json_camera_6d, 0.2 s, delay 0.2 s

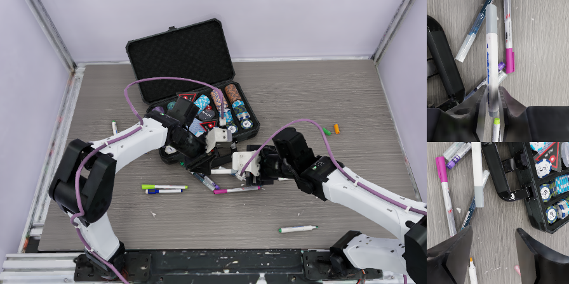R 106 62 919, -68 1 74, 2 -100 4, 51. L -13 77 962, 69 47 55, 5 74 -67, 12. Camera 951, -3 -50 -86
{"right": {"position": [0.106, 0.062, 0.919], "rotation": [-0.735, -0.042, -0.676, 0.023, -0.999, 0.037], "gripper": 0.051}, "left": {"position": [-0.013, 0.077, 0.962], "rotation": [0.722, -0.491, -0.487, 0.045, 0.737, -0.675], "gripper": 0.012}}

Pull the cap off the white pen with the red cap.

{"right": {"position": [0.089, 0.075, 0.939], "rotation": [-0.728, -0.010, -0.686, -0.019, -0.999, 0.035], "gripper": 0.052}, "left": {"position": [-0.003, 0.068, 0.946], "rotation": [0.689, -0.488, -0.536, 0.005, 0.743, -0.670], "gripper": 0.000}}
